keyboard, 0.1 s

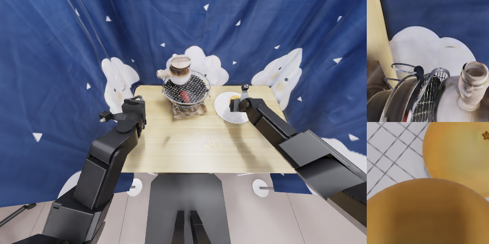R 308 554 406, 1 82 57, 100 0 -1, 66. L -176 376 284, -6 35 93, 15 -92 36, 62. Base. Camera 638, 0 88 48, 100 0 0

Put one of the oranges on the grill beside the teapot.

R> a3 r13 i1 x5
